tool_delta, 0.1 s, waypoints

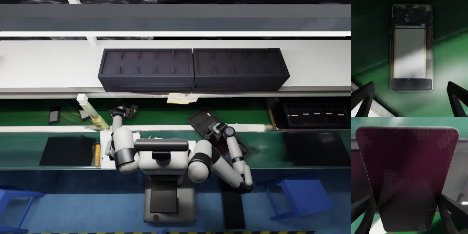R 286 1194 488, 8 99 10, -62 -3 79, 77. L -361 1261 703, 19 86 48, 93 -1 -36, 89. Camera 1317, 1 89 46, 100 -1 0

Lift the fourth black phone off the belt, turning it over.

R492500508499499500487 L492496513501500500501
